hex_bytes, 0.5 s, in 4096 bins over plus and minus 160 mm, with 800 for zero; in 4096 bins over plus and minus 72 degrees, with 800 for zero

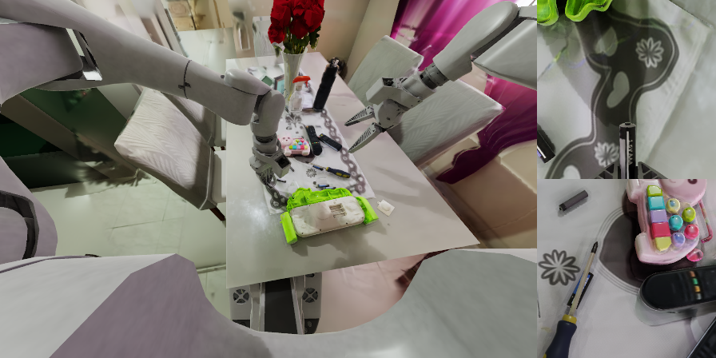R 309 415 445, -35 92 17, 12 -14 98, 119. L -15 531 314, -1 100 -2, -77 -2 -64, 8. Base. Head 0 58. Camera 588, -1 85 52, 100 1 0

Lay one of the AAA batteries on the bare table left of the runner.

80080080080080080002A7F68207A68067F482DF49800800800800800
